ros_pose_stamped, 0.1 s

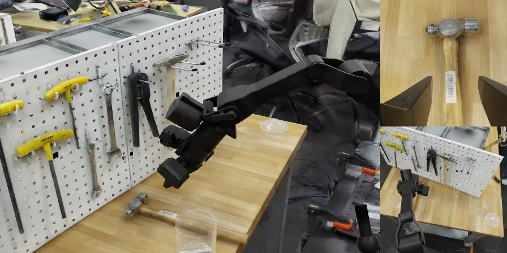R 508 283 113, 51 20 -84, 13 -98 -16, 37. Camera 13 972 731, 47 -73 -49, -84 -54 0
pose: {position: {x: 0.5075, y: 0.2827, z: 0.1133}, orientation: {x: -0.957, y: -0.043, z: -0.270, w: 0.094}}
gripper: {position: 0.0366}

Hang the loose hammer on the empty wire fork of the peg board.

pose: {position: {x: 0.5098, y: 0.2848, z: 0.1042}, orientation: {x: -0.960, y: -0.049, z: -0.258, w: 0.093}}
gripper: {position: 0.0360}
